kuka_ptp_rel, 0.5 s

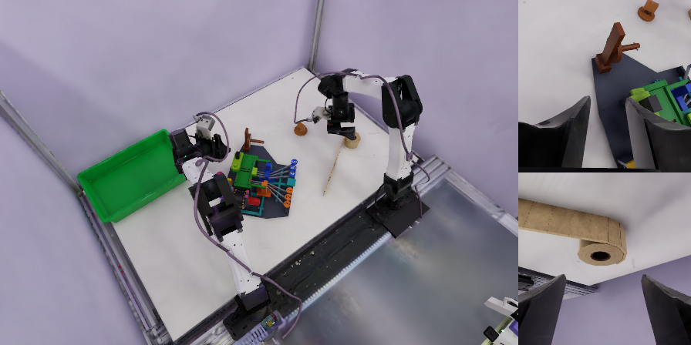R joints -5 111 85 -71 10 -50, 306 -387 81, -15 -16 -98, 71 -70 0, 87. L joints -9 123 92 -5 58 18, 496 85 135, 28 -91 -31, -90 -36 25, 43. Camera -167 411 1055, 45 -33 -83, -60 -80 0

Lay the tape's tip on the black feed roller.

R: PTP_REL {A1 -0.56, A2 0.11, A3 -3.51, A4 3.65, A5 0.37, A6 -0.51}
R: GRIP(87.4)
L: GRIP(44.3)
